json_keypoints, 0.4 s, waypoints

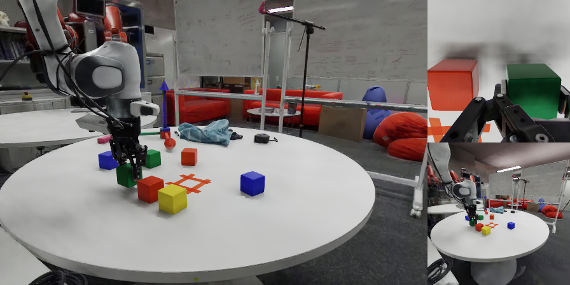R 435 5 42, -1 0 -100, 3 100 0, 51. Camera 14 -579 322, 79 56 -26, 58 -81 0
{"arm": {"points": [436.6, 5.4, 162.3, 434.0, -29.9, 42.3, 436.1, 40.8, 42.3]}}

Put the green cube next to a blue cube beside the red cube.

{"arm": {"points": [429.1, 2.1, 162.5, 428.5, -12.8, 42.4, 428.4, 17.8, 42.5]}}
